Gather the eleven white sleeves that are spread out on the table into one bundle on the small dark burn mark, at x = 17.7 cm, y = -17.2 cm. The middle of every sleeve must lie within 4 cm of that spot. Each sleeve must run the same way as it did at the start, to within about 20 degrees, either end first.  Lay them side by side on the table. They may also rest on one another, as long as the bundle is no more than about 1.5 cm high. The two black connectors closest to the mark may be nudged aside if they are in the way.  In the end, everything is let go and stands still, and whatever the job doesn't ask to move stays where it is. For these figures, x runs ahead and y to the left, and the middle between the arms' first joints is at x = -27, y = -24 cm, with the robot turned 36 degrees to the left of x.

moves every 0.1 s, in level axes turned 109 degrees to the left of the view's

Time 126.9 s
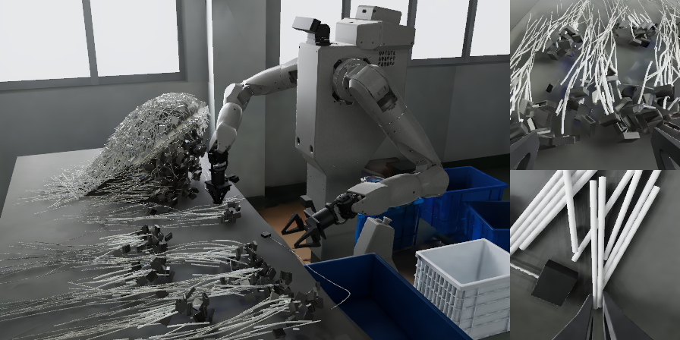C566 R559681322500600501409500460008e645588268 L403646310498538593600502501089e437632156

R500500500500505500500
R501500499499508500500
R502501499499509500500
R502501499500509500500
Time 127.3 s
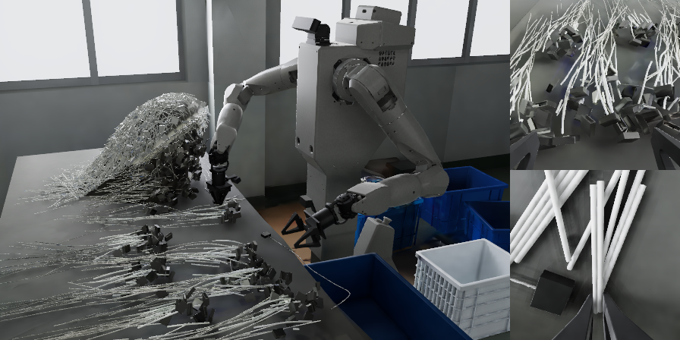C566 R559681321500600500405500469008e645588268 L403646310498538593600502501089e437632156

R503500500500509500500
R502500500500507500500
R502500500500506500500
R502500500500503500500
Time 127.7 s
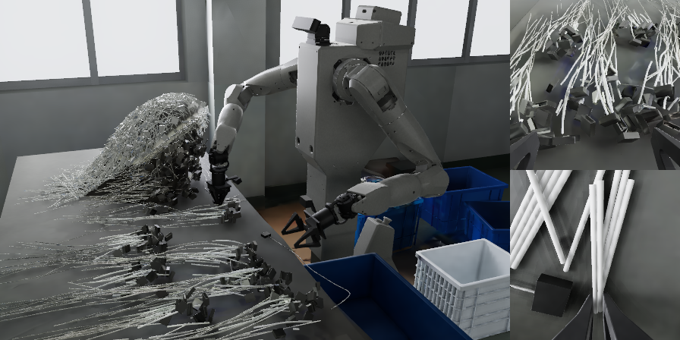C566 R559682321500600500403500477008e645589268 L403646310498538593600502501089e437632156

Re501504496
Re501504496
R501501498
hold
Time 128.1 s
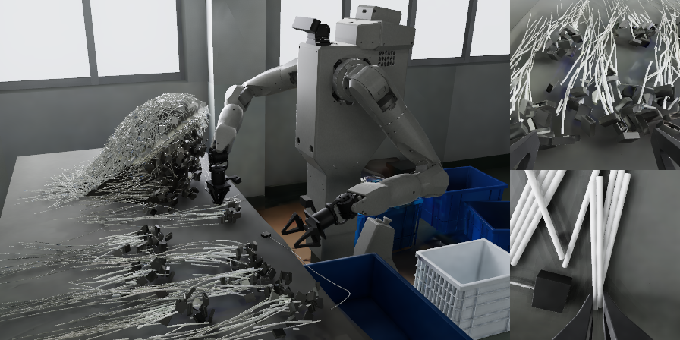C566 R559681322500600501402500478008e645590267 L403646310498538593600502501089e437632156

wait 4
R500500500499502500500
R500500499499505500500
R499501499500505501500
R500501499500505500500
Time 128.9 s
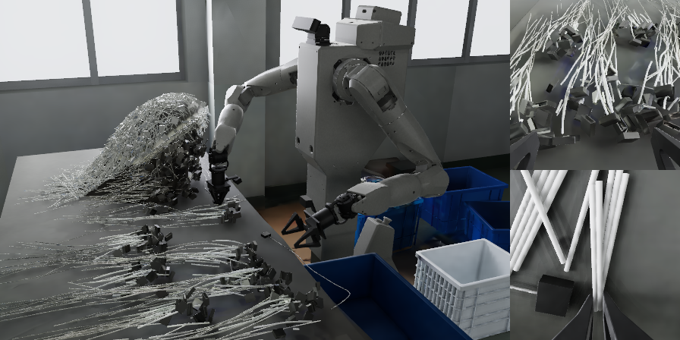C566 R559681321500600500402500483008e646590267 L403646310498538593600502501089e437632156

hold
hold
R499500500500500501509
R499500501500500501509
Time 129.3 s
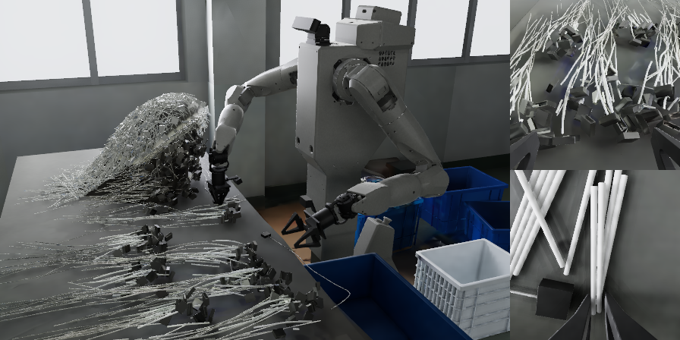C566 R559681321500600500401500484014e646590266 L403646310498538593600502501089e437632156

R500500501500500500506
hold
R500497500
R500494500
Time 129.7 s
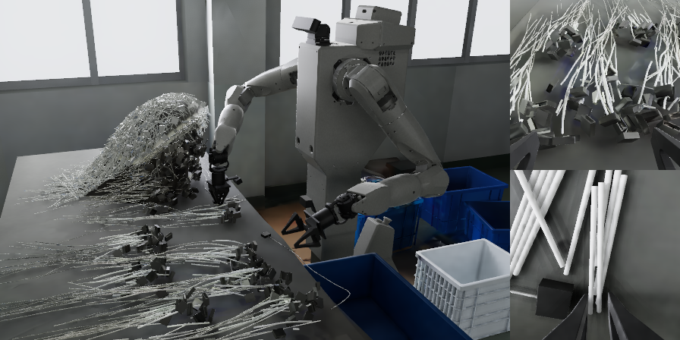C566 R560681321500600500401500484017e646590266 L403646310498538593600502501089e437632156

R500489501
R499485501
R499485494500501500500
R500488487
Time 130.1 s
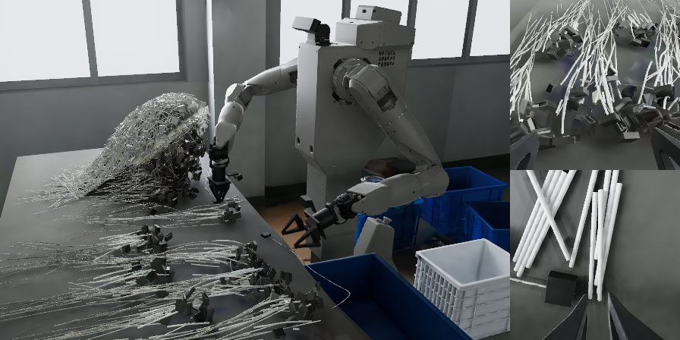C566 R560677320501600500401501485017e648589265 L403646310498538593600502501089e437632156

R502493468500503501500
R503496453500505501500
R505501442499505500500e519504465
R506506439499504500500e517507464
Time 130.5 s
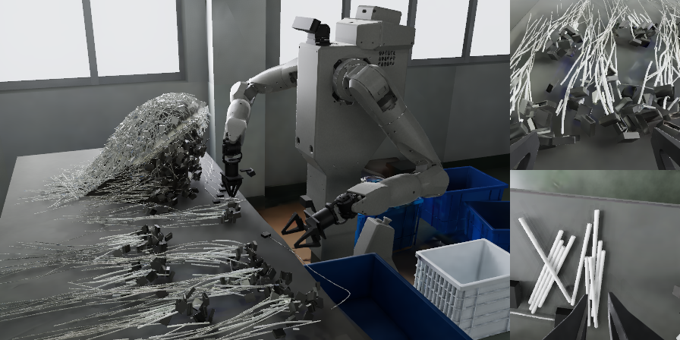C566 R560675304500600501400500491017e653588257 L403646310498538593600502501089e437632156

R504511446499504500500
R503510458498503500500
R502509481
R500507493
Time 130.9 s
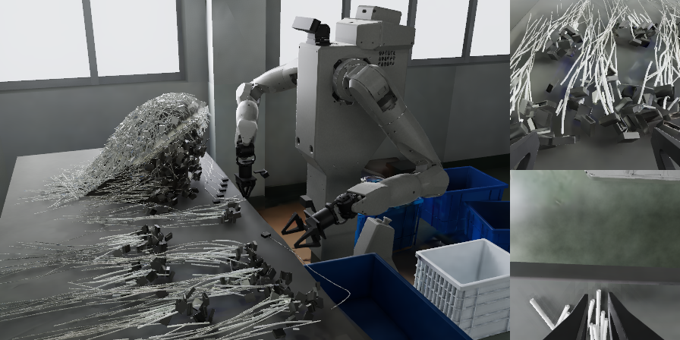C566 R562678290500600499400500495017e656589249 L403646310498538593600502501089e437632156

R500506497
R499504499
R499502499
Re499505496
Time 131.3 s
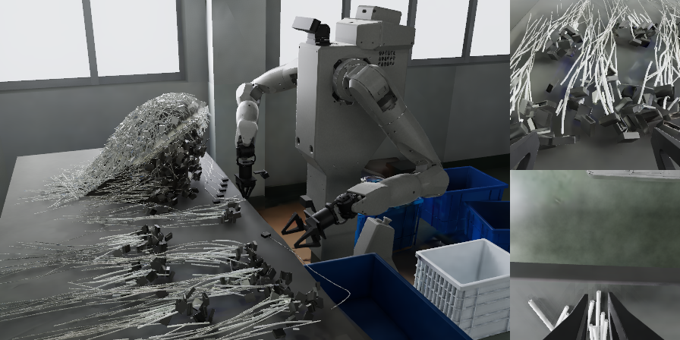C566 R562679290500600500400500495017e656590249 L403646310498538593600502501089e437632156

Re499504496
R499503498
hold
R499499502
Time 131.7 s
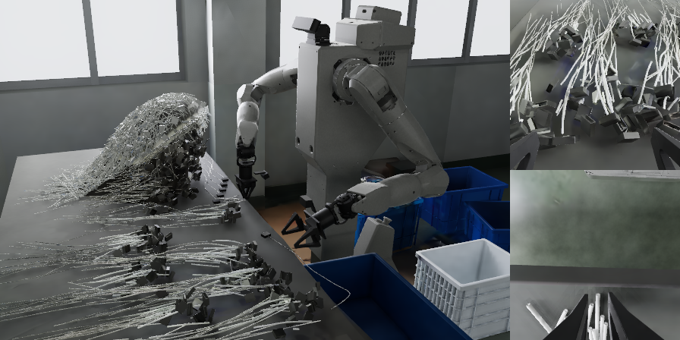C566 R562680290500600500400500496017e656591248 L403646310498538593600502501089e437632156

hold
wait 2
R500503500
R500506501
R500506501
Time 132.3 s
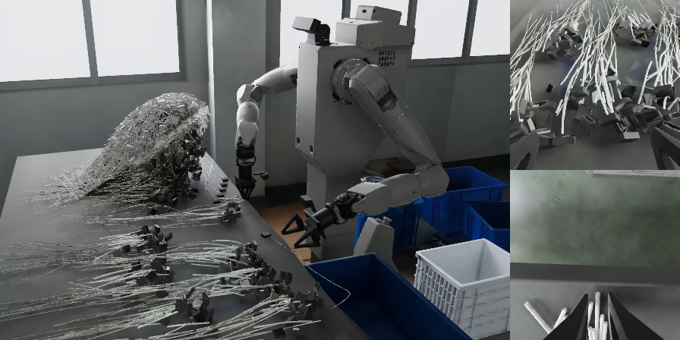C566 R562680291500600500400500496017e656591248 L403646310498538593600502501089e437632156

R500506500
R500504499
R500503499
R500501500500500500494
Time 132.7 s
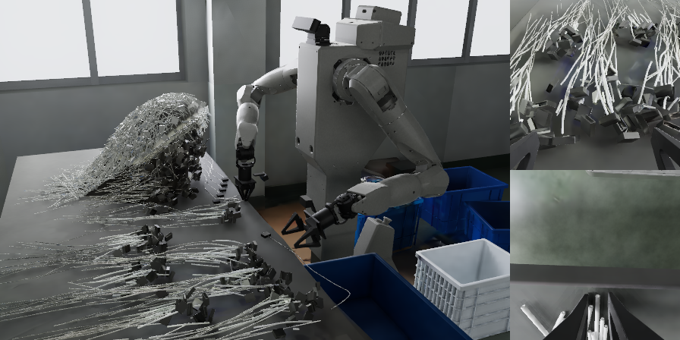C566 R562681291500600501400500496016e655592249 L403646310498538593600502501089e437632156

R500501502500500500494
R500501502500500500493
hold
hold
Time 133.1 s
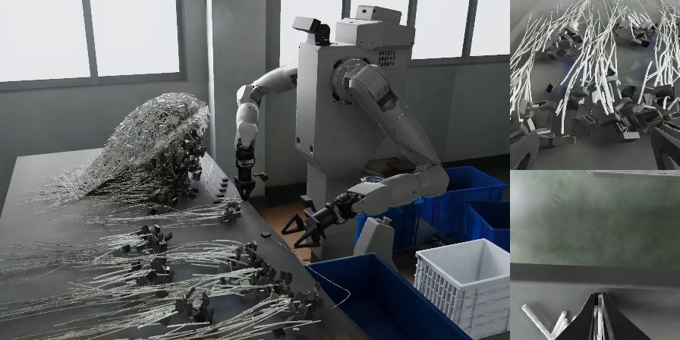C566 R562682291501600500400501495007e655592249 L403646310498538593600502501089e437632156

hold
R501500500500499501500
R502500501500497501500
R505500503500495500500
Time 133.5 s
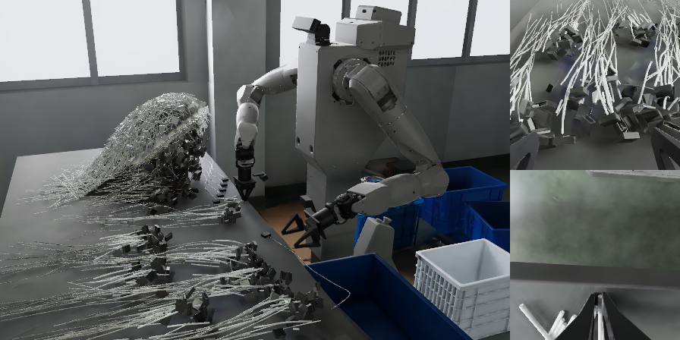C566 R562682291499600500400499492006e655591249 L403646310498538593600502501089e437632156

R507501503500495499500
R509501505500495499500
R508501505501496499500
R508501506
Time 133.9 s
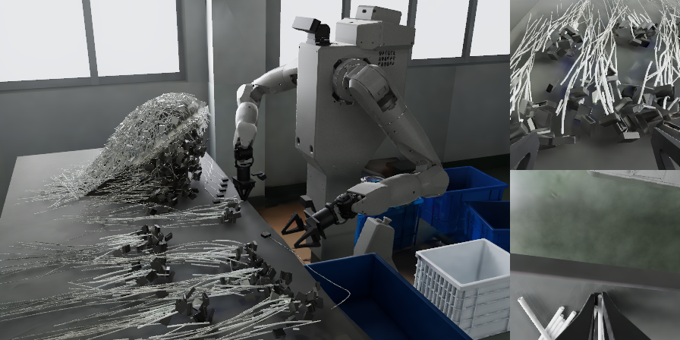C566 R562682292498600500401498485006e656591249 L403646310498538593600502501089e437632156

R507501505
R506501504
R506501503
R506501502500500498507
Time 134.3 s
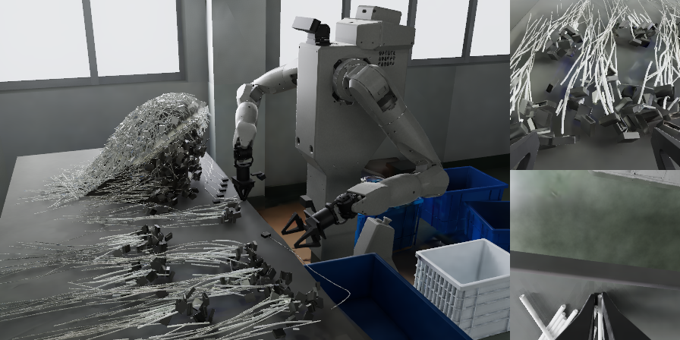C566 R562682293498600500401498484007e656590249 L403646310498538593600502501089e437632156

R506501502500500498508
R505501502500500499506
R503501500
R502500500
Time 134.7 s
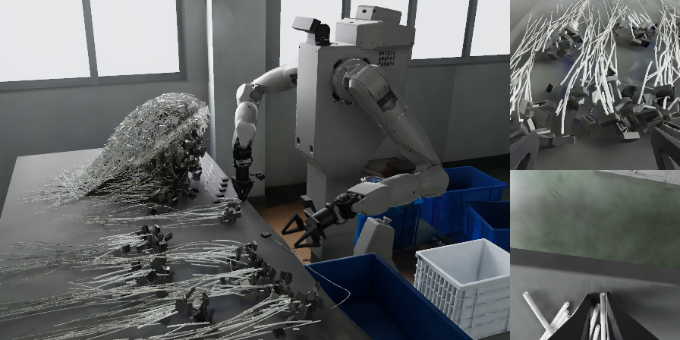C566 R563681293498600500401498485013e656590249 L403646310498538593600502501089e437632156

R502500500
R502500500
R502501500
R502501500
R502500500
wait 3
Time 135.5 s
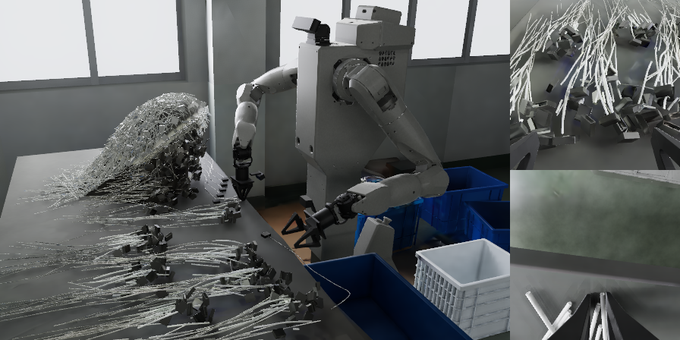C566 R563681294499600500401499485013e656590249 L403646310498538593600502501089e437632156

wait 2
R499499499
R499497498
R498492498
R495487498
